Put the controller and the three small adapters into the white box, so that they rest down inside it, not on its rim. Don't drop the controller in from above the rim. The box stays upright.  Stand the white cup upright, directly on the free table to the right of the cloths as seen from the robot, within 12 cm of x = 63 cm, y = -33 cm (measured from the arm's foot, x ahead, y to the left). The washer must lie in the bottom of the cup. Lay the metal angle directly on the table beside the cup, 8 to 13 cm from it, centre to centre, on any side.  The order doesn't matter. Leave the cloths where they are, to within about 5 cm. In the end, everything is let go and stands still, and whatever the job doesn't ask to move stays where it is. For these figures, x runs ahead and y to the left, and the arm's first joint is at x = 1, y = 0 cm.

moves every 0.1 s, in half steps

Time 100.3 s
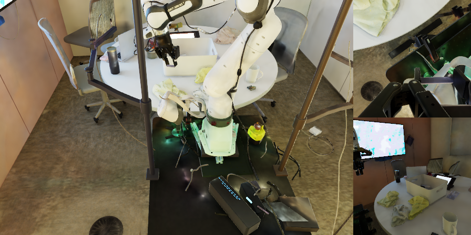C540 R493663547528596498581475446049e567563481

R528562720506560487490
R539562719510556487490
R551564717512550487490
R560564712514548488490
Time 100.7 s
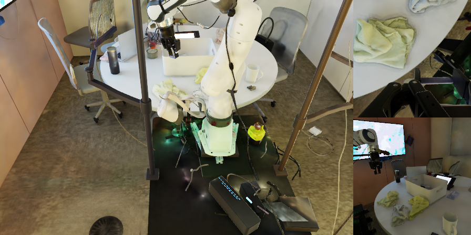C540 R496667579524597493564479426049e549561495

R566564709516544488490
R571566706518542488490
R571566702518540488490
R574568700517538490490
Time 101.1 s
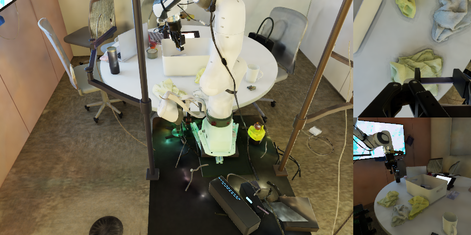C540 R506671613522597500546489412049e536565511

R573568702517538490490
R575570702517538490490
R577572704517536490490e436596647
R577576706517536490490e449612652
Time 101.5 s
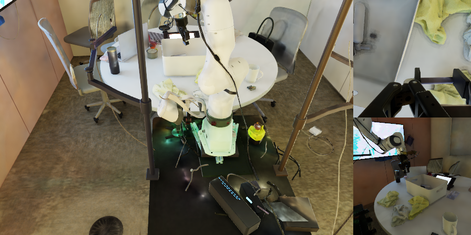C540 R516675643522597508530500405049e528573527

R574592696517534492490
R567608687515534492490
R555636661511530493490
R545656639509526493490
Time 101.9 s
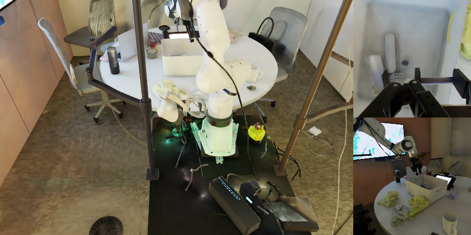C540 R526683669523596514517510402049e525588545

R535678612507522493490
R532692589505518493490
R526698562501514492490
R520700543499510492490
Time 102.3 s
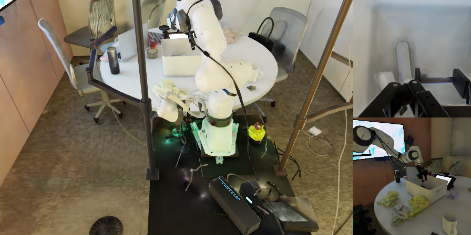C540 R530705682524596515511513401049e524606557

R517684526499508494490
R514668518499506494490
R513640510499506494490
R514618504499506494490
